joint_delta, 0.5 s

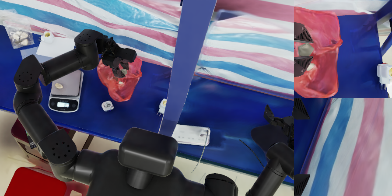R joints 3 -24 -34 -121 10 57 68, 483 -447 166, 75 29 -59, 38 -93 2, 108. L joints -78 55 -91 -93 13 26 -63, 489 218 63, 5 -25 -97, -99 13 -8, 30. Camera -104 -54 1572, 31 9 -95, 27 -96 0

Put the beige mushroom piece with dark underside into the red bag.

L524486496529498484525497
